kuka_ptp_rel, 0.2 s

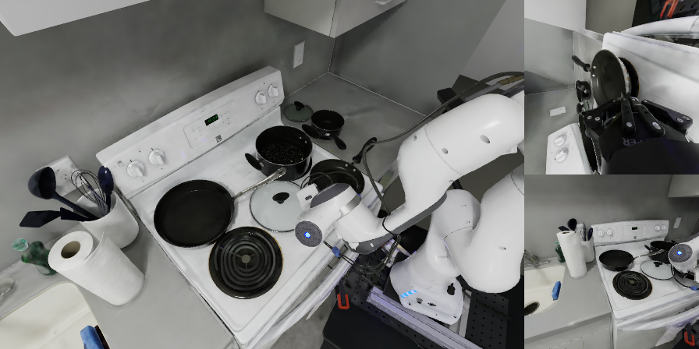R joints 32 -7 -10 -155 -59 112 53, 357 -50 56, 8 -81 -59, -12 58 -81, 3. Camera 258 527 832, 35 -53 -77, -83 -56 0

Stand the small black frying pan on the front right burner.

PTP_REL {A1 -0.49, A2 1.62, A3 -0.18, A4 -0.35, A5 -1.31, A6 1.93, A7 1.23}
GRIP(0.0)
